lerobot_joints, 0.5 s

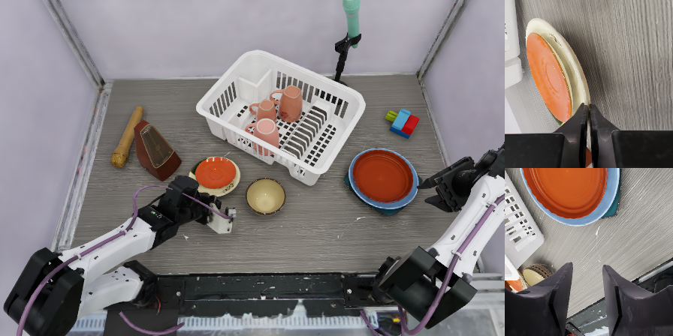R joints -45 65 69 -76 -21 20, 184 -386 201, 46 3 -89, -78 -47 -42, 32. L joints -34 62 22 -5 5 76, 251 152 57, 53 -48 -70, -71 20 -67, 4. Camera -166 8 944, 50 2 -87, -1 -100 -2
{"right_j1.pos": -44.9, "right_j2.pos": 64.5, "right_j3.pos": 69.0, "right_j4.pos": -75.8, "right_j5.pos": -20.6, "right_j6.pos": 19.8, "right_grip.pos": 36, "left_j1.pos": -34.2, "left_j2.pos": 62.0, "left_j3.pos": 22.5, "left_j4.pos": -5.1, "left_j5.pos": 5.4, "left_j6.pos": 76.4, "left_grip.pos": 4}

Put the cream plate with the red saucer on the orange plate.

{"right_j1.pos": -44.9, "right_j2.pos": 64.5, "right_j3.pos": 69.0, "right_j4.pos": -75.8, "right_j5.pos": -20.6, "right_j6.pos": 19.8, "right_grip.pos": 36, "left_j1.pos": -34.5, "left_j2.pos": 53.8, "left_j3.pos": 26.4, "left_j4.pos": -14.4, "left_j5.pos": 4.6, "left_j6.pos": 75.8, "left_grip.pos": 0}
